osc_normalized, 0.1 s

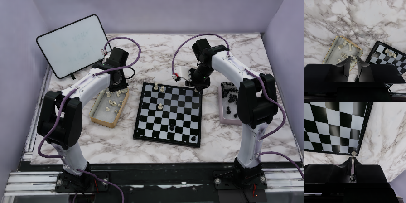R 387 -174 67, 5 25 -97, 100 3 6, 10. L 382 175 87, 50 5 -87, 25 -97 9, 24. Camera -169 45 953, 48 -1 -88, -2 -100 1

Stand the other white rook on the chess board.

[-0.002, -0.001, -0.008, -0.005, 0.008, -0.002, 1.00, 0.001, 0.008, -0.013, -0.001, 0.004, 0.007, 0.47]
